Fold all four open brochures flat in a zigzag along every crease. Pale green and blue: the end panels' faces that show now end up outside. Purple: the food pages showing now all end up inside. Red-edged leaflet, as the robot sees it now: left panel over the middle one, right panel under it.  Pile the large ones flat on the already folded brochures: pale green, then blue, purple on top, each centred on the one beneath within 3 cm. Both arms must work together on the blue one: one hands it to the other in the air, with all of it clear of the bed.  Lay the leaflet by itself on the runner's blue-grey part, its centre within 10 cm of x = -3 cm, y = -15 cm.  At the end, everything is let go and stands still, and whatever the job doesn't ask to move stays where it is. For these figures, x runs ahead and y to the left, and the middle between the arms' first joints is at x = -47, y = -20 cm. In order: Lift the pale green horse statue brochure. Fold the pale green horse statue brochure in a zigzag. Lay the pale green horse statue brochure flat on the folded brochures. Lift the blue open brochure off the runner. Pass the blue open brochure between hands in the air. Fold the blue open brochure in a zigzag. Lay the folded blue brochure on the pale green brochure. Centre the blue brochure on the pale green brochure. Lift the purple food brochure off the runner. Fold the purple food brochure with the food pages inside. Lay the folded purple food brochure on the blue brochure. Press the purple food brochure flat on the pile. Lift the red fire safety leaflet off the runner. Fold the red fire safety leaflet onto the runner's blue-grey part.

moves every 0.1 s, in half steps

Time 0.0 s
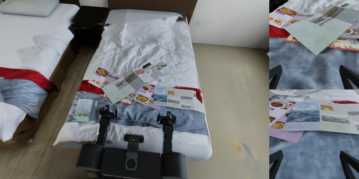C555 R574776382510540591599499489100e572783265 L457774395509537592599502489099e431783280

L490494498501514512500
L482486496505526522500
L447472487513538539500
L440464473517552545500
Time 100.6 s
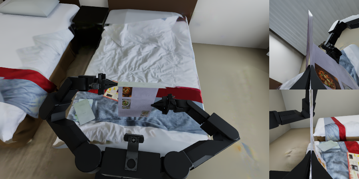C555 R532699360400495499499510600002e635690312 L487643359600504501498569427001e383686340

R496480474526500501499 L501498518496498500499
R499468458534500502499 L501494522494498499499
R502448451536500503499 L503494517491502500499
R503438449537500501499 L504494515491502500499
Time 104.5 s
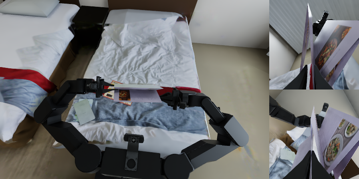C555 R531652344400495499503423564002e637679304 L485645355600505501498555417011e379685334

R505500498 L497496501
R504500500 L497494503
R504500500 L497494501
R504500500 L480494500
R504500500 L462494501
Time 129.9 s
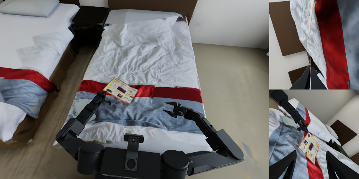C555 R558723371405499531524436573052e641705291 L444769432537527589472594483001e387741325

R479504504472500509506 L524446485533524539499
R477506507468502512500 L525434489537524539499
R479510508466502511506 L527424488538524537499
R479508508469502510505 L529426484536526536499
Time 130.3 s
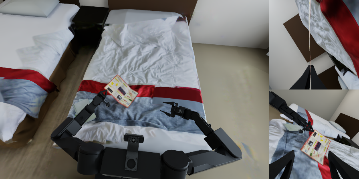C555 R553724371405499532530456585060e640707294 L448758429546515588445582515001e383734324

R481506509469502510506 L534418478535532533499
R481508509469502510500 L535410476534536531499
R482510512469502510506 L538400473532540525499
R482510512468502512500 L539398471530544522499
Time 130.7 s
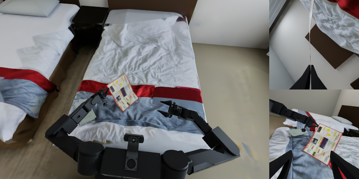C555 R549724372406499533533480592067e639708297 L456741422567508573439562550001e379725325

R484512512468504512506 L543396469529548519499
R485512513467504509500 L543396469528548517499
R483512510469502510505 L538398473528546515499
R481508509470504513500 L531400479527544512499
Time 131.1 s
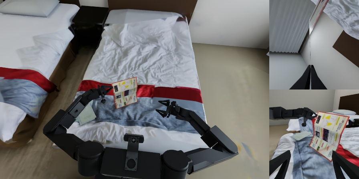C555 R547725374407499537537505593073e638709299 L466721411590506543459541581001e379718329

R480510506469502510505 L534402482527544508499
R479510502474500510500 L541398481527546503499
R478504501480500511500 L546398481528548501499
R477504498481498509500 L543398482529546498499
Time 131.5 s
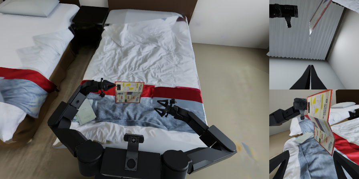C555 R545726376408499540538525589077e638709301 L475702402600505507492521597001e385713340

R482504496484498506500 L541402486527542494499
R484502497489498504500 L540408485524542495499
R488500497494498504500 L535420490521536496499
R489500495 L533430495518528495499
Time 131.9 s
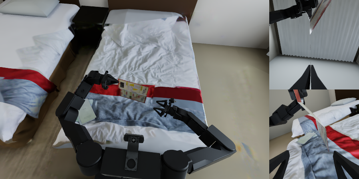C555 R543727376408500540538531587077e637710302 L482686396597503476524503597001e395705352

R491500496 L525452498511520496499
R491500496 L519464502508514497499
R493500497 L511476505505506498499
R493500497 L507486510
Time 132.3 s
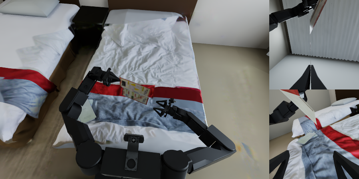C555 R543727375408500540537532587077e637710302 L484681395595502467533498595001e400701356

R494500499 L504492506
R496500498 L504492506
L504490506
L504490506
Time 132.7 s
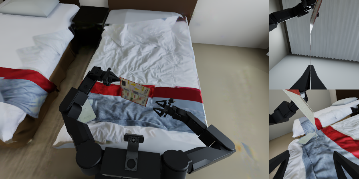C555 R542727375408500539537532587077e637710302 L484680395595502468532498595001e401701356

L505492504
L504496502
hold
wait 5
R489508510506498501490
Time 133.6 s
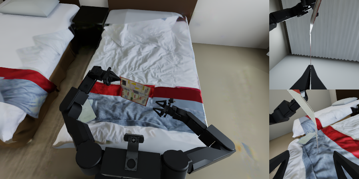C555 R542727375408499539536531588074e637711303 L485680395595502468532498595001e401700357

R476518520513498501490
R459530534513498501475
R457536547513500501481
R457528542507502499477
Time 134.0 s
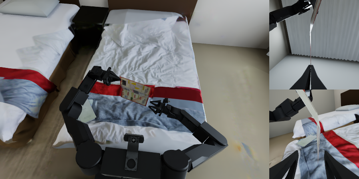C555 R532729379406494535533523592042e632716311 L485680395595502468532498595001e401700357

R457516538500502500487
R470506524500502500488
R479506523501504498495 Le502514501
R495504515501502498471 Le502514501
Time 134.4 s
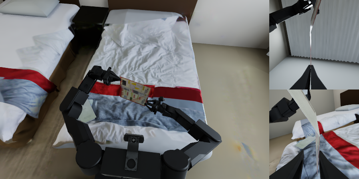C555 R526730382407493535533524592019e628720316 L485679396595504468532497595001e401701357

R500504511501502498474 L499494497
R505504513501504498489 L498510499
R504502511 L498510499
R505502509 L497510501
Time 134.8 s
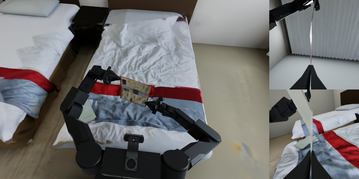C555 R526731383407494535533524591001e628720317 L485678396595502468532497595001e402701357

R505502509 L497508501
R501504503505502498500 L502502505
R498506495511502496500 L505498509
R493508482513500495500 L508498517497500501500
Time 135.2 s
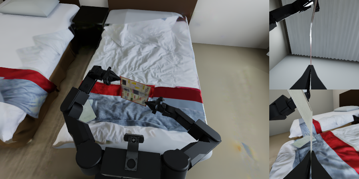C555 R526732384407495537535517592001e628720317 L485680396595502468532498595001e402702357

R489510471514500493500 L511500525
R485510456513498495500 L515508526
R485506450515498496500 L517512521
R489502451514498498500 L518520514e527518514
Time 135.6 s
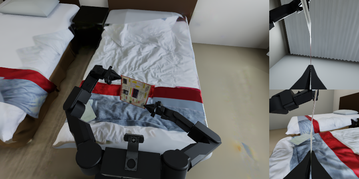C555 R523735378407495537536506593001e628722314 L486683401595503469531499595001e406703360

R490502454512498497500 L518528514e526524511
R491502457511500496500 L514538513
R494502456508500497500 L512546512
R494498456505498498500 L510552507
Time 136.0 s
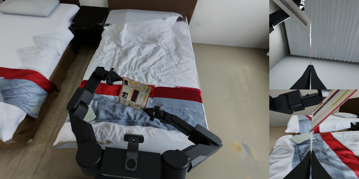C555 R521736371407494536537498593001e629724311 L487690403595503468532499595001e409707361

R497498462505498498500 L510554502
R499496467508500497500 L510556498
R501498472506500496500 L509556495501502498499
R503496477 L505556489
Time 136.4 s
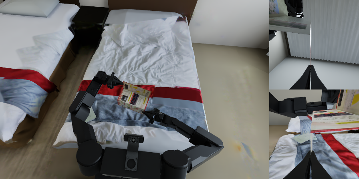C555 R520735366407494535536493593001e630724309 L488702403595504468532498595001e410715360

R506496483503502497500 L504554486502500496499
R507496485506502496500 L502552481
R508496486506500496500 L499546478504502495499
R510492493 L497538472507504494499
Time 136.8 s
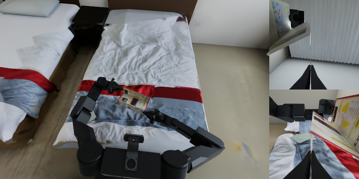C555 R521734365407494536537489592001e631723308 L487715399595503469531497595001e409725356

R512492499505500498500 L495536472507502494499
R513490506506500496500 L494532469507502494499
R515488511506500496500 L494528469507502494499
R517484521508502497500 L495518472508502497499
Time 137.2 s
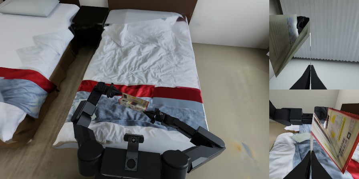C555 R522733366407495536536487592001e632722308 L485722394595502469531492595001e408733352

R517486521507502499500 L496512474508502497499
R512490516505502498500 L496506479508502497499
R510492513 L497502483505502498499
R509492509 L500498491
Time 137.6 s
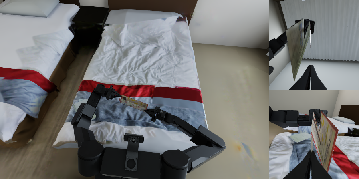C555 R524732368407494536536484592001e632721308 L484724391595502468532489594001e408737349

R508494506 L502496495
R505496502 L502496496
R505496502 L503496497
R505496502 L503496497
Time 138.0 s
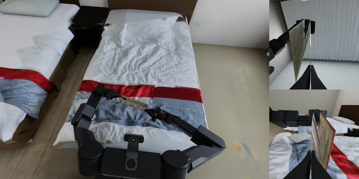C555 R524732368407494536536484592001e632721308 L484724391595502468532488594001e408737349

R505496502 L503496497
R504498502 L503498497
R504498502
hold
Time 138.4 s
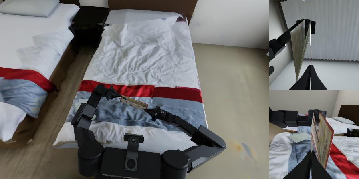C555 R524731369407494536536484592001e632721308 L484724391595502468532488594001e408737349

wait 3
L500498500500500500514
L500498500500500500513
L500498500500500500510
hold
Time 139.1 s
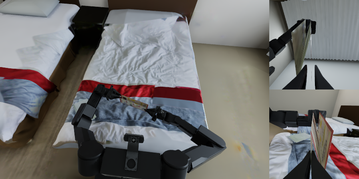C555 R524731369407494536536483592001e632721308 L484723390595502468532488594013e408737349

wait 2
L484500506500496500500
L468498512500492500500
L439494514492480503508
L412492515488468508508
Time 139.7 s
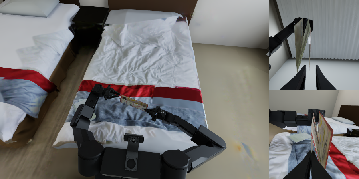C555 R524731369407494536536483592001e632721308 L478722393597501476524493597018e404738344

R500514504513500490500 L401482491484460511523
R500524511525500483500 L410464471476456509519
R500538520535502476500 L424460455482464507525
R501548527543502469500 L433466455487468510516
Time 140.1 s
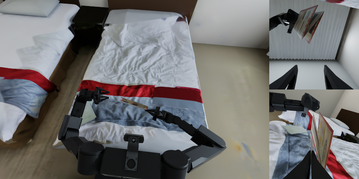C555 R525736371407501536532456584001e632721309 L460717390600505506494513599049e388742325

R493550525542498470500 L455474469490476509515
R490550526544496469499 L468484473493486506508
R492550527544496469500 L486490487498492504500
R493550525543494469499 L494498493
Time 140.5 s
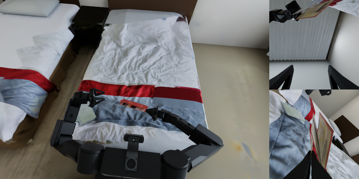C555 R525746375407511536515423563001e630723312 L455715386599508515484518597060e381739316

R493552525543492469500
R492550527544492469500 L495500502
R492552527543490469500 L495500502
R492552523543488469500 L495500502
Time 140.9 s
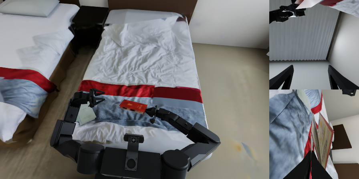C555 R525755380409521535490405531001e627724315 L455715386599508515484517597060e381739316

R493548525540488470499 L497500503
R493550521536488472500
R491558516518492480500
R488572508496498485500
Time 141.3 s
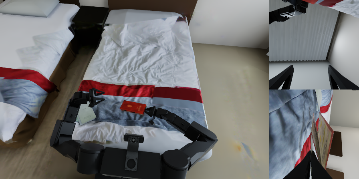C555 R525765383411530535472405510001e624725319 L455715386598509515483517597060e381739316

R493564501490500478514
R500552496488500473506
R502530496489498471500
R497518497490496469500
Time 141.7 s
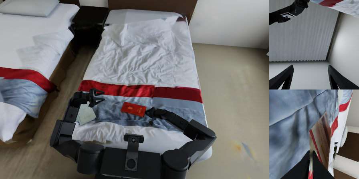C555 R529776384421551533453414520005e623723323 L455715386598509515483517597060e381739316

R489516491489494471505
R486522483488494473505
R488524484489494475500
R484516486492494479500
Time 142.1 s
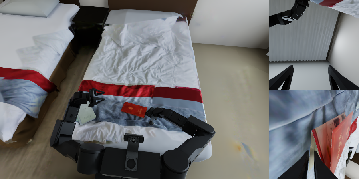C555 R531781383434570527435428527009e620719328 L455715386598509515483517597060e381739316

R480508491496494485500
R479504488495494491500
R481502489497496497509
R482498492499496502509
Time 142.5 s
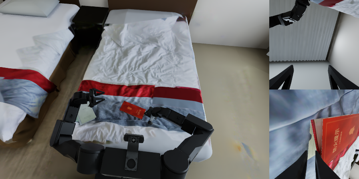C555 R531782383439575526431434528015e618718330 L455715386598509515483517597060e381739316

R481498489499494502505
R483500490
R483500490
R484498491
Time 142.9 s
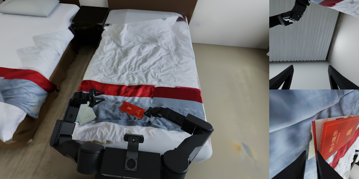C555 R530782383438575525431433527018e618718331 L455715386598509515483517597060e381739316

R496486489
R511476490
R524464491501500503500
R535458491501504503500
